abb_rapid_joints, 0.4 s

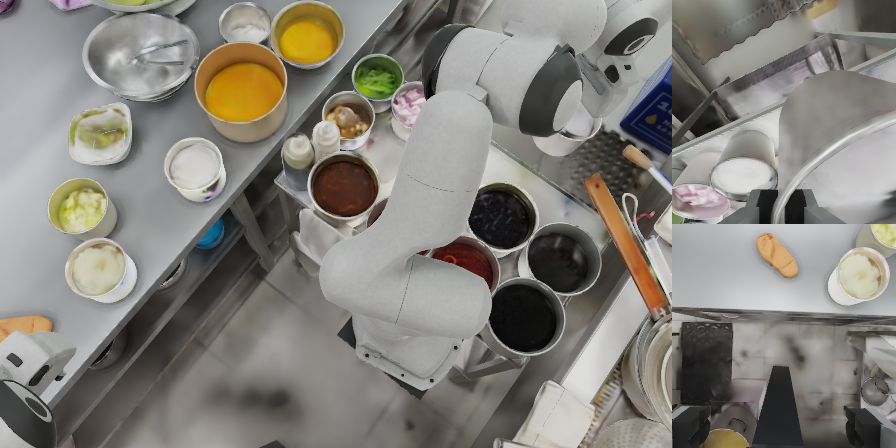R joints 1 -39 0 -159 -1 120 44, -326 -233 357, 0 1 -100, -4 100 1, 78. L joints -67 45 -30 -93 28 100 53, -5 808 155, -17 -47 -87, 90 -43 6, 3. Camera 31 27 1306, -18 23 -96, 78 62 0
T_ROB_R: MoveAbsJ [1.0,-38.9,-0.2,-159.4,-1.0,120.1,44.2], vmax, fine, tool0;
T_ROB_R: g_MoveTo 78.0;
T_ROB_L: MoveAbsJ [-67.4,44.7,-30.4,-92.6,28.0,99.6,52.7], vmax, fine, tool0;
T_ROB_L: g_MoveTo 3.0;

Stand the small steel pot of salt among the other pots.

T_ROB_L: MoveAbsJ [-66.5,43.7,-31.3,-93.1,27.5,98.7,54.0], vmax, fine, tool0;
T_ROB_L: g_MoveTo 0.0;
